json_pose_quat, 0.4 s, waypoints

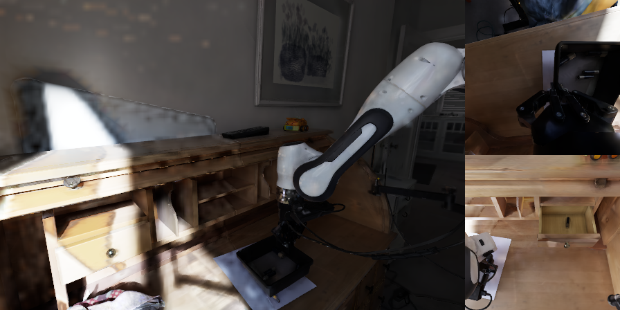R 559 119 89, -2 -2 -100, 19 98 -2, 6. Camera 179 679 539, 75 -63 -21, -65 -76 0
{"arm": {"position": [0.559, 0.119, 0.089], "rotation": [0.011, -0.095, -0.995, 0.009], "gripper": 0.006}}

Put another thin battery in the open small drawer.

{"arm": {"position": [0.558, 0.088, 0.079], "rotation": [-0.002, -0.107, -0.994, -0.004], "gripper": 0.000}}
